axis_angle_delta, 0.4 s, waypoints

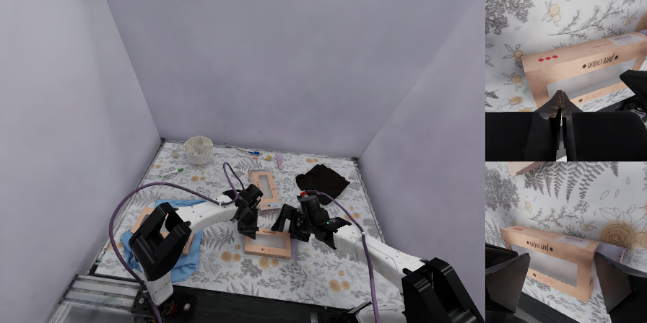R 276 -89 55, 39 43 -81, -3 -88 -48, 85. L 247 24 48, 9 -37 -92, -3 -93 37, 0. Camera -42 64 805, 66 4 -75, 10 -99 3

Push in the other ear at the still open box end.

right position: -2.5 -3.8 1.0; rotation: -0.98 0.21 0.01 7.9; gripper: 8.0
left position: -0.3 1.2 -1.2; rotation: 0.97 0.13 0.19 3.9
